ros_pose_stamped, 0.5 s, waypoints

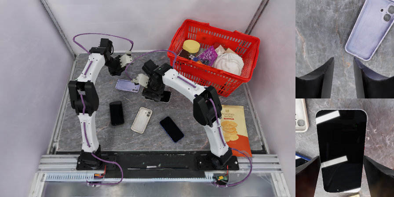R 353 -11 98, 16 21 -97, 95 -30 9, 72. L 505 213 119, 29 -44 -85, -95 -21 -21, 31. Camera -155 11 968, 49 3 -87, 1 -100 -3
right_pose: {position: {x: 0.3526, y: -0.0114, z: 0.0980}, orientation: {x: -0.797, y: -0.589, z: -0.127, w: 0.038}}
right_gripper: {position: 0.0716}
left_pose: {position: {x: 0.5047, y: 0.2135, z: 0.1193}, orientation: {x: 0.733, y: -0.624, z: 0.260, w: 0.076}}
left_gripper: {position: 0.0305}

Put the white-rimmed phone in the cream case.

right_pose: {position: {x: 0.2769, y: 0.0170, z: 0.0832}, orientation: {x: -0.474, y: -0.869, z: -0.047, w: 0.133}}
right_gripper: {position: 0.0600}
left_pose: {position: {x: 0.5150, y: 0.1673, z: 0.0661}, orientation: {x: 0.588, y: -0.753, z: 0.263, w: 0.137}}
left_gripper: {position: 0.0304}
